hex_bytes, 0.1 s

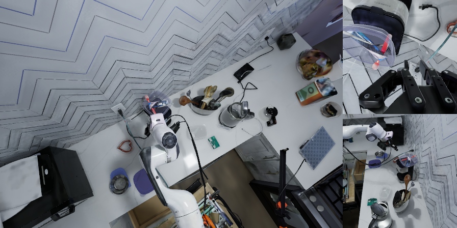R -126 991 261, -34 83 44, -59 18 -79, 27. Camera 1348, 0 95 30, 100 0 0

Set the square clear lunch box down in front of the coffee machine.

7FA7CB8177FE7FC7E7B11
